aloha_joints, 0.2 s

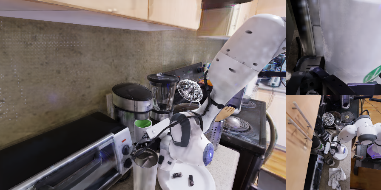R joints 3 28 6 -127 -160 138 -15, 666 68 60, 91 -8 -41, -8 -100 1, 75. Camera 281 488 524, 63 -69 -36, -74 -68 1
[0.055, 0.497, 0.098, -2.211, -2.787, 2.407, -0.256, 0.87]

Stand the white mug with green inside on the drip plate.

[0.062, 0.500, 0.103, -2.208, -2.785, 2.403, -0.260, 0.40]
